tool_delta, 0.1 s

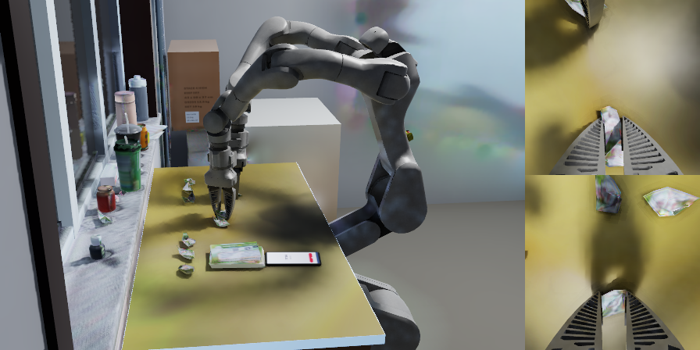R -105 795 1984, -5 100 -1, -23 0 97, 39. L -131 795 1795, 2 100 5, 94 0 -33, 28. Camera 811, 0 34 94, 100 0 0

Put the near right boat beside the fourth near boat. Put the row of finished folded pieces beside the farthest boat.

R501500498500500500499 L500500500500500500499
